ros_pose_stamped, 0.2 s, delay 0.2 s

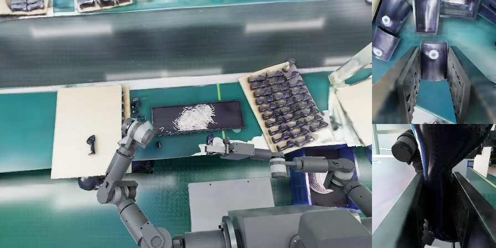R 322 186 194, 14 97 19, 2 19 -98, 17. L 399 478 37, -1 0 -100, 55 -83 -1, 19. Camera 168 293 1139, 27 -2 -96, -8 -100 0
right_pose: {position: {x: 0.3218, y: 0.1864, z: 0.1937}, orientation: {x: -0.634, y: 0.046, z: -0.052, w: 0.770}}
right_gripper: {position: 0.0167}
left_pose: {position: {x: 0.3989, y: 0.4784, z: 0.0367}, orientation: {x: -0.958, y: -0.287, z: 0.004, w: 0.003}}
left_gripper: {position: 0.0188}

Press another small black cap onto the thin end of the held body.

right_pose: {position: {x: 0.3217, y: 0.1864, z: 0.1937}, orientation: {x: -0.634, y: 0.046, z: -0.052, w: 0.770}}
right_gripper: {position: 0.0000}
left_pose: {position: {x: 0.4112, y: 0.4266, z: 0.0668}, orientation: {x: -0.972, y: -0.235, z: 0.011, w: -0.016}}
left_gripper: {position: 0.0060}
